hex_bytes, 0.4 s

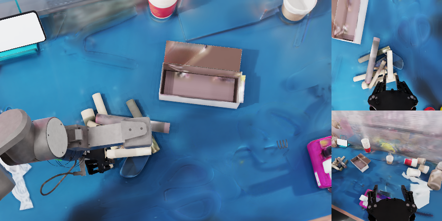R 447 711 185, -45 57 69, 84 1 54, 70. L -115 915 136, 31 95 4, 12 0 -99, 26. Camera 973, 0 97 24, 100 0 0

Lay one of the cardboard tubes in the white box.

800800800800800800000805802845800800800A40
